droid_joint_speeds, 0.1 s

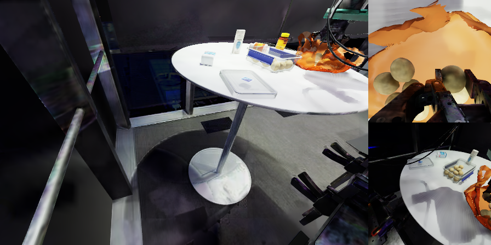R joints -26 39 -14 -86 11 121 29, 570 -423 53, 0 0 -100, 94 33 0, 34. Camera 300 522 226, 63 -44 -64, -54 -84 4

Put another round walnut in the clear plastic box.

[0.09, -0.18, -0.08, 0.30, -0.01, -0.45, 0.41, 1.00]
